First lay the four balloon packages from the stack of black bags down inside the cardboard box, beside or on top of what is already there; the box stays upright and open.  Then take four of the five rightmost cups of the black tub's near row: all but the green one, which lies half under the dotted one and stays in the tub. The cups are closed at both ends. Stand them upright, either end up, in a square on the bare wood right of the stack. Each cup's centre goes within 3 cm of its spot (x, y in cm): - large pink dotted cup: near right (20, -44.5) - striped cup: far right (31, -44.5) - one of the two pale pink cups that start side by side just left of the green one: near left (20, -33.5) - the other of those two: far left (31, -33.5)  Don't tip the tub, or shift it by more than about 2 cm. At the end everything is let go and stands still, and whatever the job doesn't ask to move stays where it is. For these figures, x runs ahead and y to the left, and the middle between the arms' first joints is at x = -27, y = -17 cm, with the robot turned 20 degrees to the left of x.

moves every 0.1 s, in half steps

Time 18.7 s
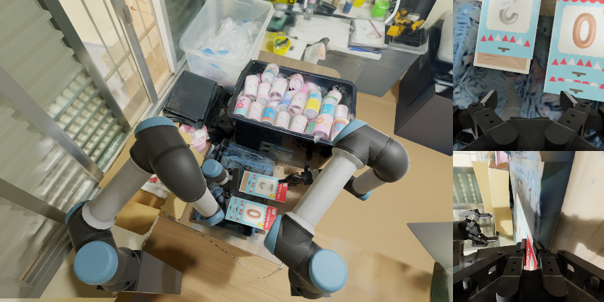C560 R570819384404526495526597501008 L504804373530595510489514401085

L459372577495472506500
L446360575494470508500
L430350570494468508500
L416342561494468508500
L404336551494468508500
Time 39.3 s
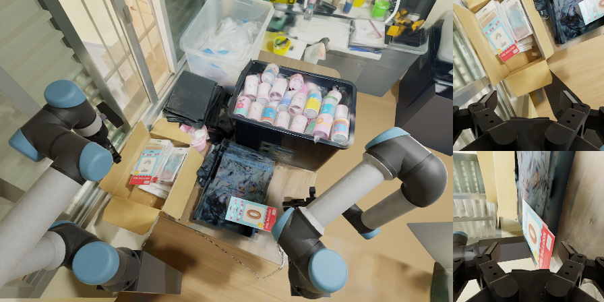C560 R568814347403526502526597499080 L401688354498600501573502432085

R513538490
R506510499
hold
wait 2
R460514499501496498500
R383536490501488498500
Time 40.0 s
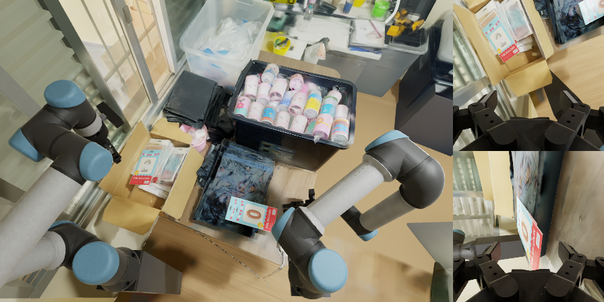C560 R565819346403526499526597500080 L401688354498600501573502432085

R350542481500484500500
R400526485499490502500
R468506492
hold
hold
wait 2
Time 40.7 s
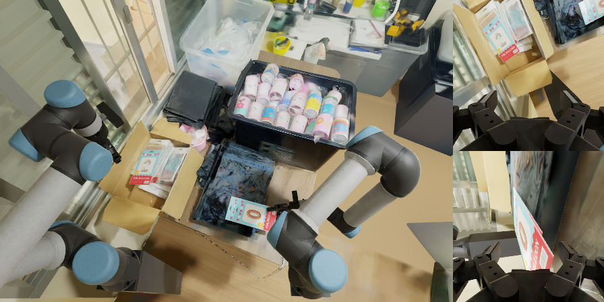C560 R550823344404526494526597501080 L401688354498600501573502432085

R497498500500500500460
R499498502500500500460
R500498500500500500460
R502496501500500500460
R502496501501500498460
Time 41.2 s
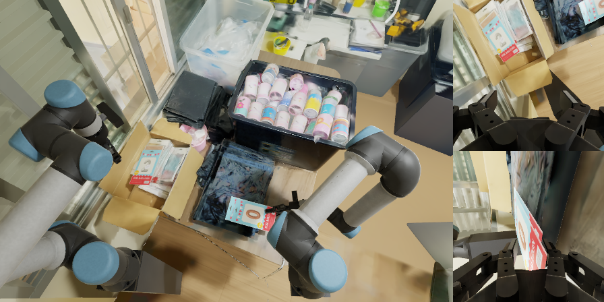C560 R549823344404526494526597501027 L401688354498600501573502432085

R502494501501500498465
R502488501500500500481
R503482502500500500491
R500468503500500500491
R499456502501500498491
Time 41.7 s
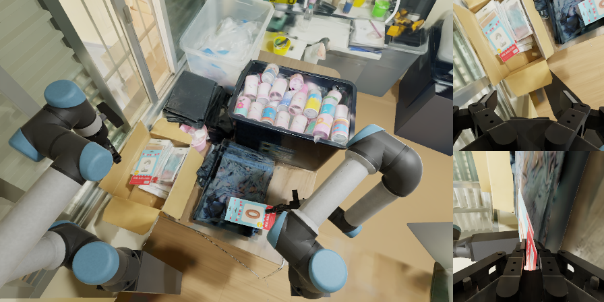C560 R549818344404526494526597501008 L401688354498600501573502432085

R492424501
R489400501
R477386510502502501493
R470390519502504501495
R454400535500508503495
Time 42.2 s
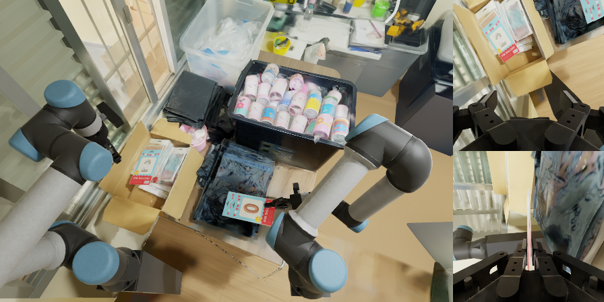C560 R544796346403525496525597501005 L401688354498600501573502432085

R446408546500510503495
R439414554500512503495
R439414554500512503495
R439414554500514503495
R438414556502514504495
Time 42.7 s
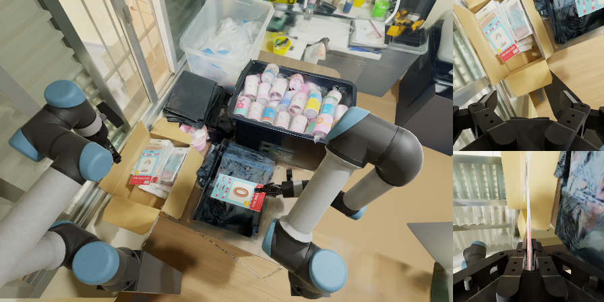C560 R531777357403522505522597499005 L401688354498600501573502432085

R437414554502512504495
R437416554500512503495
R460446535499508502495
R483476515
hold
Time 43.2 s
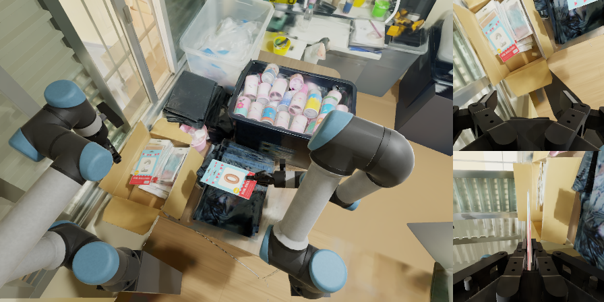C560 R522764365403521512520598497005 L401688354498600501573502432085

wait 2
R499498502
R494494508502500501495
R488490516502502504495
R479486527503504510495
R471482533501506511495
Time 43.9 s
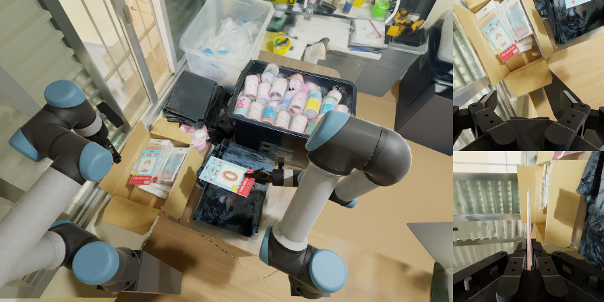C560 R519762368402517514517599497005 L401688354498600501573502432085

R465480541502508514495
R459476549500510516495
R454476555499512517495
R447474560499512517495
R442474564498514519495
